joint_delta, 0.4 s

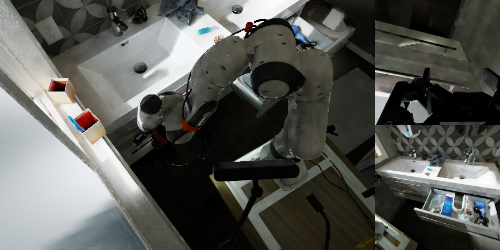R joints 45 21 6 -129 -28 161 52, 367 460 -50, 23 10 -97, -41 91 0, 87. Camera -138 545 972, 39 -23 -89, -50 -87 1

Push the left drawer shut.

done
